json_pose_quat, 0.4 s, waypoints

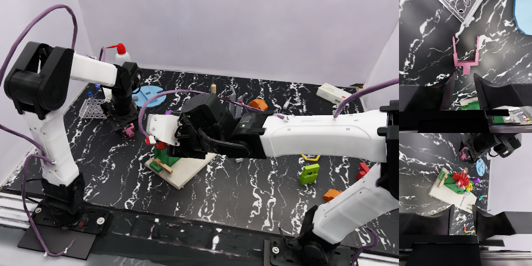R 176 29 190, 52 67 -53, 71 1 71, 47. L 330 270 34, 30 27 -91, 73 -69 4, 49. Camera -351 -97 716, 71 13 -69, 18 -98 0
{"right": {"position": [0.176, 0.029, 0.190], "rotation": [0.018, 0.511, 0.709, 0.486], "gripper": 0.047}, "left": {"position": [0.330, 0.270, 0.034], "rotation": [0.063, -0.897, -0.391, -0.197], "gripper": 0.049}}

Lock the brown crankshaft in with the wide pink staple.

{"right": {"gripper": 0.048}, "left": {"position": [0.342, 0.274, 0.018], "rotation": [0.075, -0.898, -0.394, -0.178]}}
